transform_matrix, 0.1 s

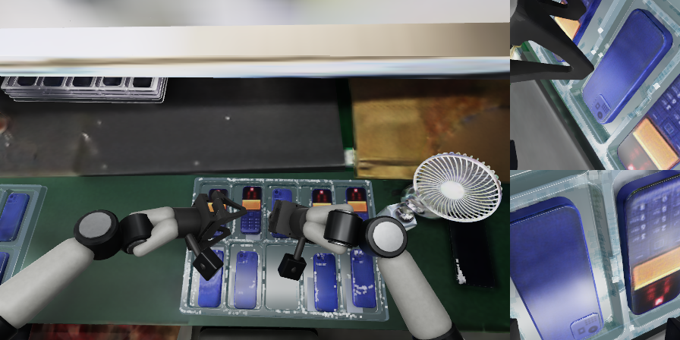R 469 -66 95, 24 34 -91, 16 91 39, 62. L 453 43 154, 19 -75 -63, -43 51 -74, 71. Camera 305 -25 772, 39 4 -92, 2 -100 -3
right matrix: -0.957 0.164 0.239 0.469 0.242 0.907 0.343 -0.066 -0.161 0.387 -0.908 0.095; gripper: 0.062
left matrix: -0.881 -0.435 0.187 0.453 -0.413 0.512 -0.753 0.043 0.232 -0.741 -0.631 0.154; gripper: 0.071

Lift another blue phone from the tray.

right matrix: -0.932 0.307 0.192 0.455 0.360 0.730 0.582 -0.074 0.038 0.611 -0.791 0.115; gripper: 0.072
left matrix: -0.941 -0.274 0.196 0.477 -0.337 0.767 -0.545 0.031 -0.001 -0.579 -0.815 0.134; gripper: 0.072
